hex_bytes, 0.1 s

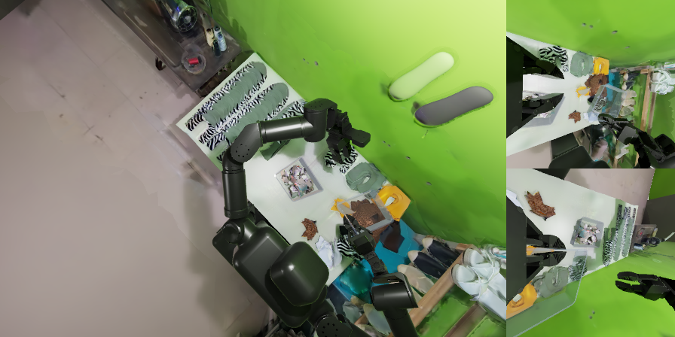R 407 1044 -120, -21 68 70, 81 -27 51, 3. L 378 994 135, 39 75 -54, -72 -11 -68, 33. Camera 1318, 0 100 9, 100 0 0

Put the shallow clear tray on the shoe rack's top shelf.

7658976CC6E17AC8B5FFF6FB82A75D8427FA80DA45
